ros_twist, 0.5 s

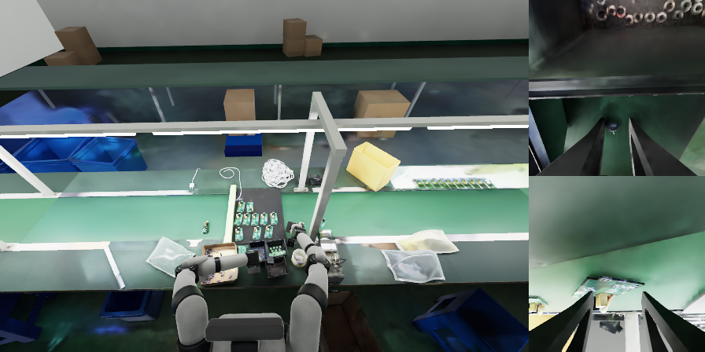R 621 -244 14, 57 -22 -79, 36 93 0, 46. L 361 18 13, -1 -1 -100, -99 -13 1, 24. Camera -87 -50 1213, 70 0 -71, -1 -100 -1

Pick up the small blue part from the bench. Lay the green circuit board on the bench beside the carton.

right_twist: {linear: {x: -0.017, y: -0.001, z: -0.002}, angular: {x: 0.08, y: 0.21, z: 0.03}}
right_gripper: {position: 0.077}
left_twist: {linear: {x: 0.001, y: 0.000, z: 0.000}, angular: {x: 0.00, y: -0.01, z: 0.00}}
left_gripper: {position: 0.023}
